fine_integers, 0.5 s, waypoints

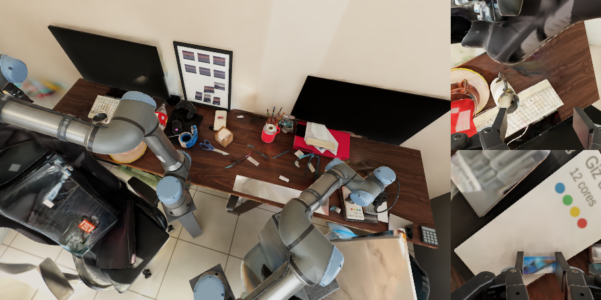R 836 -174 46, 0 0 -100, -93 -36 0, 33. L -374 731 528, -5 35 -93, -42 84 34, 67. Camera 77 -209 1194, 22 45 -86, 90 -45 0
83650,-17363,4565,25883,-17770,43,3336,-37438,73091,52824,-6682,29931,5626,6656

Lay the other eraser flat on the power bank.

77981,-12731,21851,27911,-13306,407,2,-37399,73094,52822,-6687,29933,5613,6621
